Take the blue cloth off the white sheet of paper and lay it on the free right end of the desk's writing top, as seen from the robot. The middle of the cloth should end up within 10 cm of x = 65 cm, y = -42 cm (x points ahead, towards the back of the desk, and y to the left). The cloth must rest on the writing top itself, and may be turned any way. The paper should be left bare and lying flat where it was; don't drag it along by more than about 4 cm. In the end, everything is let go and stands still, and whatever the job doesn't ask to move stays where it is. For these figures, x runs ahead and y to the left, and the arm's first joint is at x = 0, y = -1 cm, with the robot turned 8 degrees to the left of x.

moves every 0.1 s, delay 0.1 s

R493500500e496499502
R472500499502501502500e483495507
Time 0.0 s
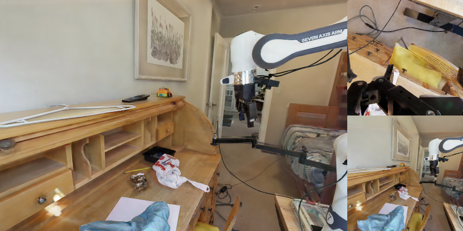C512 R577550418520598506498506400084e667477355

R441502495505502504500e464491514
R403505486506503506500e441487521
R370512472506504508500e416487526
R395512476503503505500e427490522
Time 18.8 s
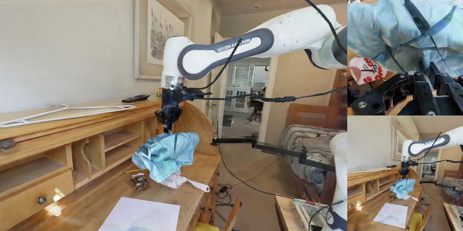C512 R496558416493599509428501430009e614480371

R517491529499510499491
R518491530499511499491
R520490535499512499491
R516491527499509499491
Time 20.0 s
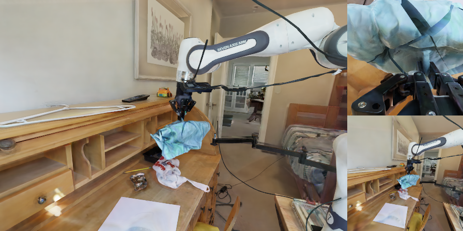C512 R511552447494599512410500457009e618479375

R509493532498507499491
R508495533498505498491
R510495538498504498491
R506497531497502498491
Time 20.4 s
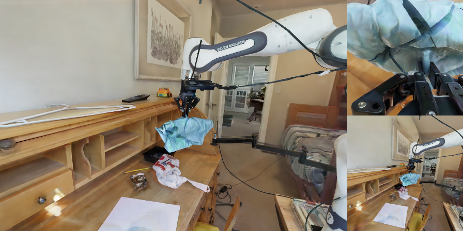C512 R517549457495599514406500465009e618479377

R506497533497500499491
R507497535497498499491
R509497539496498499491
R505498530496497500491
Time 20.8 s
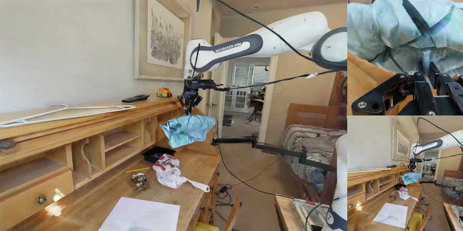C512 R522548468496599515405501468009e617481380

R505498532496497500491
R505499533496497500491
R508499538496497500491
R504499530496497500491
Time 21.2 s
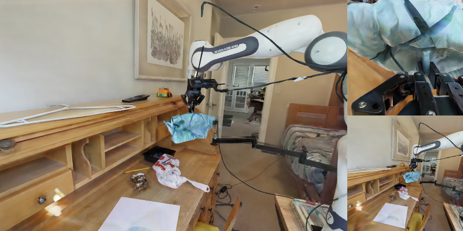C512 R526548478496599515405501468009e616482383

R505500532496497500491
R506500534496497500491
R508500539496497500491
R504501531496497500491
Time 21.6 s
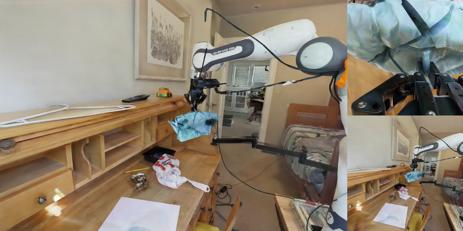C512 R532548488497599515405502468009e614484387

R505502533496496501491
R505503535496496501491
R508504540496496501491
R504504532496497501491
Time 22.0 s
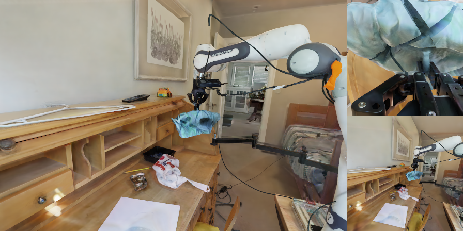C512 R537548498497599515405502468009e612487392

R504508533496497501491
R504511535496496501491
R506514539496496501491
R503512531496496501491
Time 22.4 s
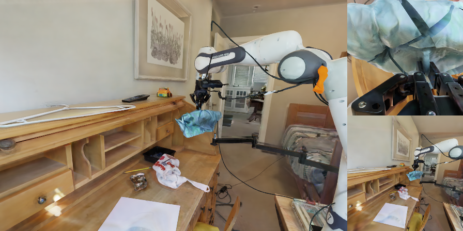C512 R541549508497599515405502469009e610491398

R503519530496496501491
R502526528496495501491
R503532530496494501491
R500526524496495501491
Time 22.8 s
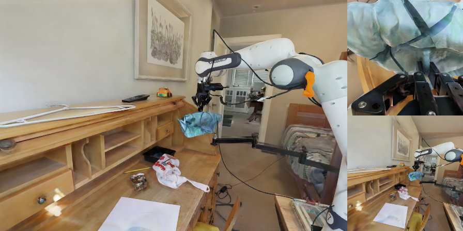C512 R546555517498599514405502468009e609495404

R497531520497495502491
R493537516497494502491
R492544514497493503491
R491535511497494503491
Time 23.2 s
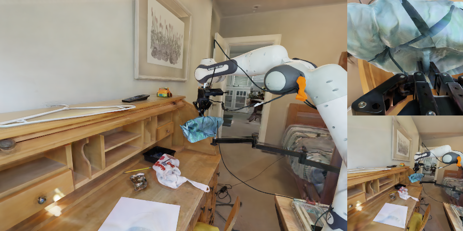C512 R548564522499599512406504466009e607500408

R492539507497495503491
R492542504497495503491
R491548501497494504491
R492539500497494504491
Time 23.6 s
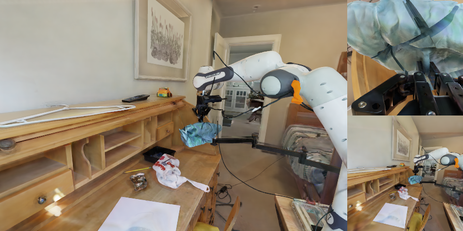C512 R548574524500599512407504464009e606503410

R493542499497494504491
R493543498497495504491
R493548497496495504491
R494539497496495504491
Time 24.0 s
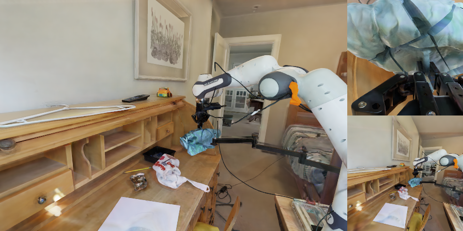C512 R548586524500599511408505461009e604505411

R494541497497496504491
R495541498497497504491
R495541497497497505491
R495539496497497505491
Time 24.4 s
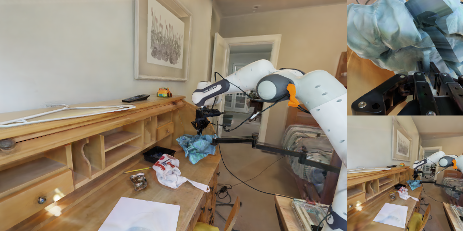C512 R548597524501599510409505460009e603507413

R495535496497497504491
R495530496498497504491
R494525497498497504491
R494520497497498504491
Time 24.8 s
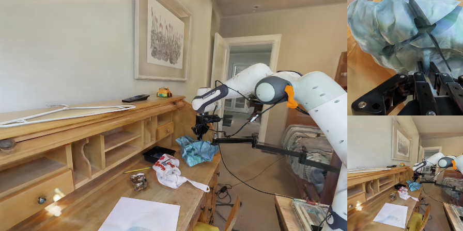C512 R549605523500599510409505459009e603509413

R494517497497498504491
R494516497497498504491
R494517498498498505491
R494518497498498505491
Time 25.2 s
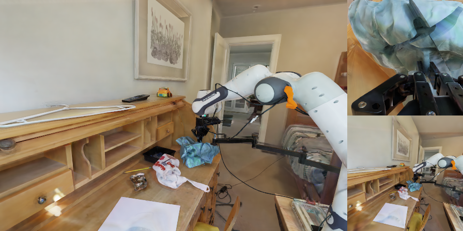C512 R549608523500599510409505459009e602509414

R494519497497498504491
R494516497497498504491
R494513498497497504491
R493510498497498504491
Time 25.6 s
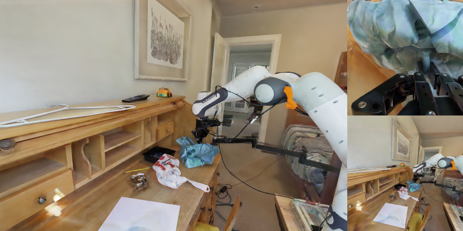C512 R549611523500599510409504459009e602510414

R493509498497498504491
R493509498497498504491
R493509498497498504491
R495508499498498503491
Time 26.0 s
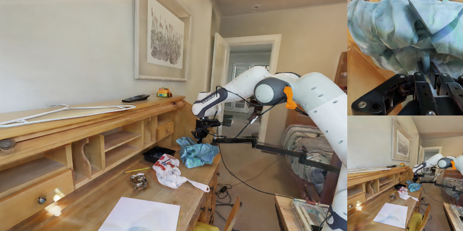C512 R549612522499600509409503459009e602510414

R497506501499498502491
R498503502
R498501501
R498499501
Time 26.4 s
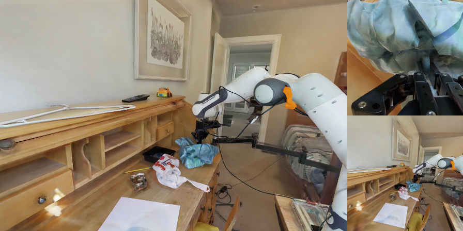C512 R548614522497600508410500457009e602511415

R498499501
R498499501
hold
hold
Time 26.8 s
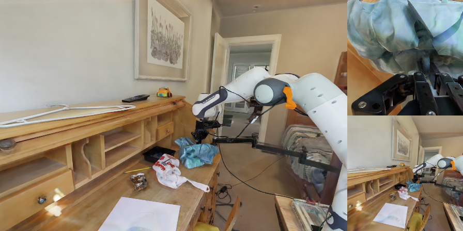C512 R547614522496600508410500457009e602511415

hold
hold
hold
R501499500500501500540
R501498500500501500540
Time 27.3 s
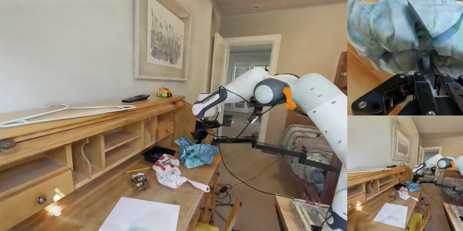C512 R547614522496600508410500457010e602511415

R501498500500501500540
R501498500500501500540
R502488499499501500540
R502479499499501500540
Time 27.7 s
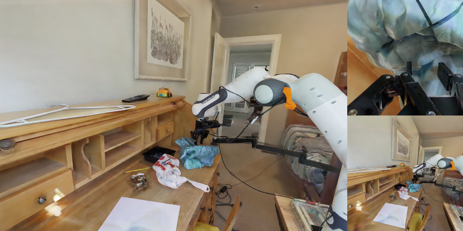C512 R547613523496600508410500457042e602511415

R504465496499501500538
R507453492499501499529
R511440484498501499520
R514431478498501499511
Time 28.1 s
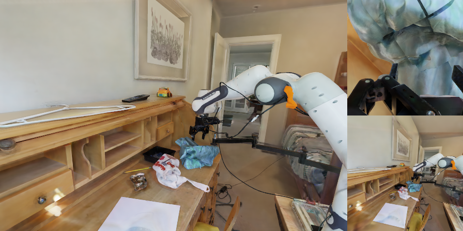C512 R546606524495599509410499457078e603509414

R517430473
R520433469499501497500
R522444467499501496500
R523454467499501496500
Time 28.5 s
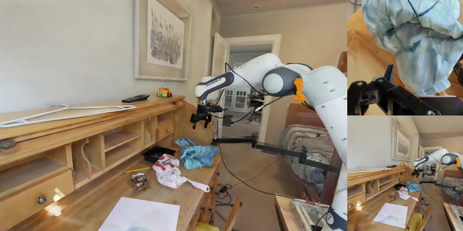C512 R547585520493599509410497457085e607501409

R520473472499501496500
R518487478499502496500
R516498483499502496500
R515503486499502495500
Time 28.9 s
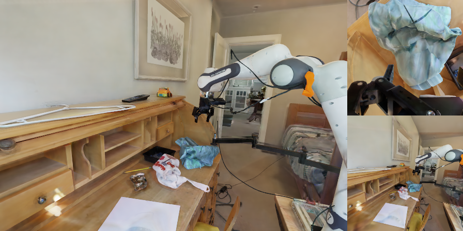C512 R549575516492599509410497456085e611495405

R514503488499502495500
R513500489500502496500
R511499489500501497500
R508497491
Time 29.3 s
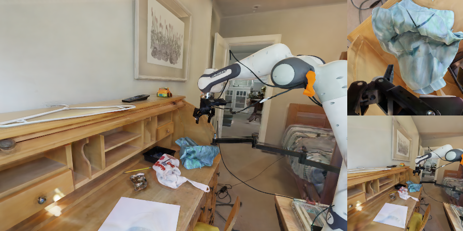C512 R551576515495600508410499457085e611494404

R505498494
R502499498
hold
R499502503
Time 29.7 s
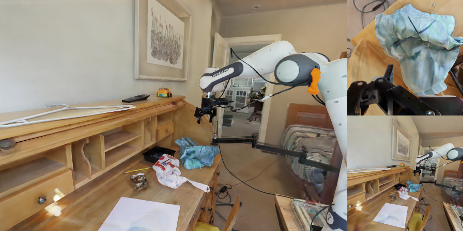C512 R553575512496600508410500457085e612492402

R498502503
R498501504
R498501504
R498501504
R498501504
R498501504
R498501504
R498501504
R498501503
R498500503
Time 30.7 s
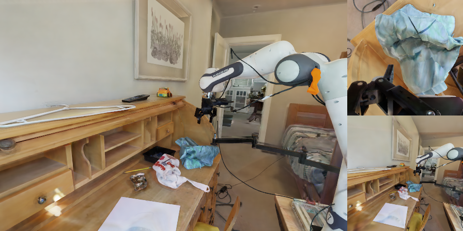C512 R553576512496600508410500457085e612492402

R498500502
R499499502
R499499501
hold
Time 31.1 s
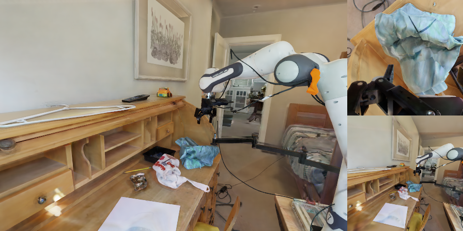C512 R553576513496600508410500457085e612492402

hold
hold
hold
hold
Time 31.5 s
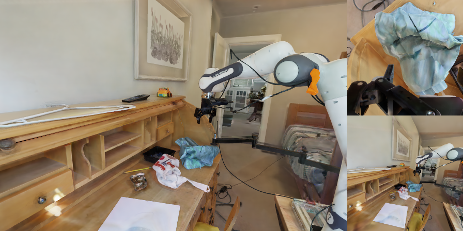C512 R552576513496600509410500457085e612492402

done
